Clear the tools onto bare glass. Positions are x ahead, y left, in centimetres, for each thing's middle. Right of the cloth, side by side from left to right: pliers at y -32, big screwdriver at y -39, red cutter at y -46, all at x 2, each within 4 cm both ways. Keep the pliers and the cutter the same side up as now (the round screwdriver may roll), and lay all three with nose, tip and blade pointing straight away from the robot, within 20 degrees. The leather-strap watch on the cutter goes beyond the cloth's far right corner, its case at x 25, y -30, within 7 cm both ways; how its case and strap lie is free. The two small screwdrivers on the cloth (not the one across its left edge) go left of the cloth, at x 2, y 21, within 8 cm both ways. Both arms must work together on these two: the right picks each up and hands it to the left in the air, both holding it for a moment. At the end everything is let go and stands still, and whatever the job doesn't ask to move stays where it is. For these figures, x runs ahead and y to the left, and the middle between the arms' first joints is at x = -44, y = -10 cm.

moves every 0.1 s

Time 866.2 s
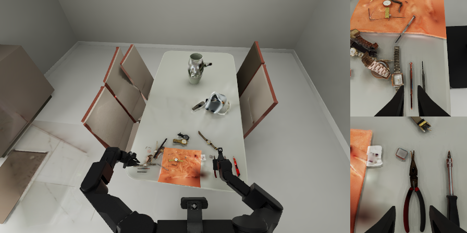C550 R563778377498589546600501503039e619745306 L428780378573568499498501400016e392707319

done
